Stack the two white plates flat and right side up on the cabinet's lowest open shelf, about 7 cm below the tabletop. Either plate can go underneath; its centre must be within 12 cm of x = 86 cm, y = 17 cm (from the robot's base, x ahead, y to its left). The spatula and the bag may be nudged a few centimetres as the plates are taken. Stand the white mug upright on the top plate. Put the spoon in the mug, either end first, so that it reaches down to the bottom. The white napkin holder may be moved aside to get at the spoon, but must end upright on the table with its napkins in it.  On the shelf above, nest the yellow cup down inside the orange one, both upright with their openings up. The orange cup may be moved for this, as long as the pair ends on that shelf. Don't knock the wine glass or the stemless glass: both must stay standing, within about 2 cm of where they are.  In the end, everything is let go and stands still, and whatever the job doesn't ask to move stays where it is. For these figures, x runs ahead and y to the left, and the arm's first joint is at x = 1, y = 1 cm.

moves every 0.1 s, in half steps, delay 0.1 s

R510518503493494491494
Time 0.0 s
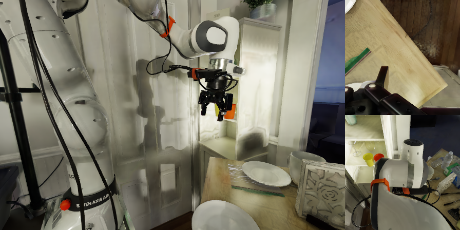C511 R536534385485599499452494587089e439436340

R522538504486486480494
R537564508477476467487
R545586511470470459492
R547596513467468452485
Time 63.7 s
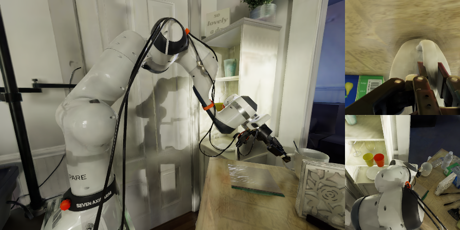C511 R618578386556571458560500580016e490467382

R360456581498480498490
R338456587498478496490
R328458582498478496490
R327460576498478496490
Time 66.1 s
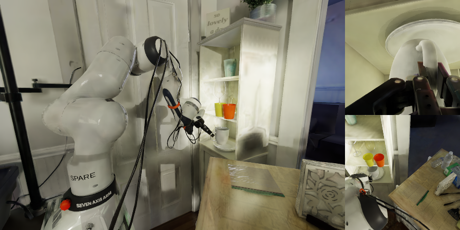C511 R571587483569572508488501599016e473472402

R550542544503498494490
R529538533
R517520526
R514502522
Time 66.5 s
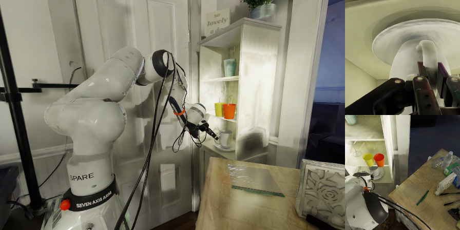C511 R576595487569572509487501599016e478481405

R512492515
R509492509
R507492507
R506494503
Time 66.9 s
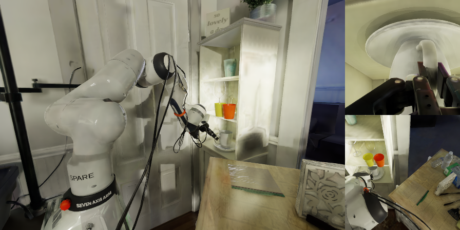C511 R577594489570571510486500599016e478483406

R506494501
R504496498
R502496496
R502498496
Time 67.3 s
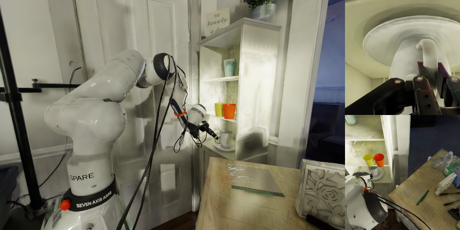C511 R578594489570570510487500599016e478483406

hold
hold
hold
hold
R498500500498498500526
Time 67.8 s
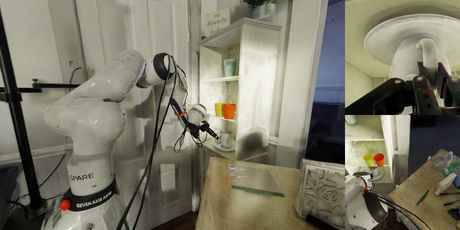C511 R578594489570570510487500599016e478483406

R498500500498498500526
R498500500498498500526
R496504498498498500518
R479490494498500502509
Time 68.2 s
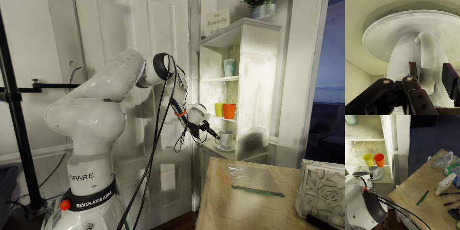C511 R578593489571570510487500599038e478483406

R461474490
R438440479499508494507
R417408465497516488507
R401376449497530475518
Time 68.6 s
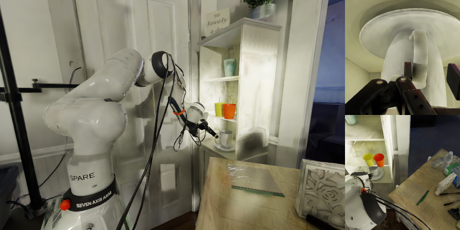C511 R575589491572568510487500599046e475480406

R392356436495540469512
R401342435496542465521
R417338435496542465512
R452336446497538470518
